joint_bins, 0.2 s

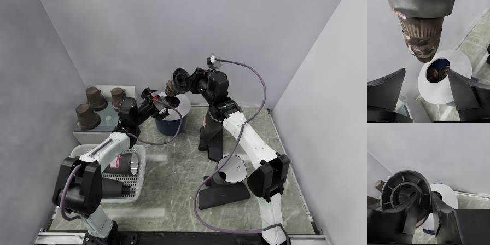R joints 30 128 131 -5 3 23, 574 32 379, 89 46 -2, 42 -82 -39, 24. L joints -10 99 70 31 27 36, 522 153 299, 79 -61 3, -48 -65 -59, 87. Camera -60 33 867, 63 2 -78, 6 -100 2

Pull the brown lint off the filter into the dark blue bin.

128 128 128 128 128 128 0 128 128 128 128 128 128 255
